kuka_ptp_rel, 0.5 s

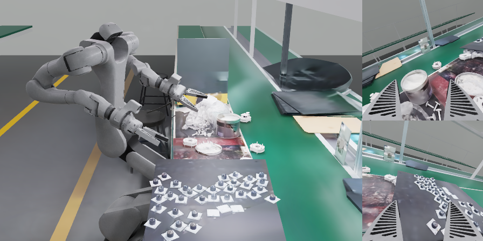R joints -155 7 5 -167 -19 -24 16, 363 -266 172, 93 -2 -37, 10 -95 29, 119. L joints 167 45 -23 -164 -27 19 35, 367 267 179, 93 2 -36, -10 -95 -29, 119. Camera 963 -1665 818, -32 88 -34, 94 35 0

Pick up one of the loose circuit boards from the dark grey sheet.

R: PTP_REL {A1 21.58, A2 -10.09, A3 35.10, A4 6.46, A5 22.04, A6 -23.68, A7 31.76}
R: GRIP(39.1)
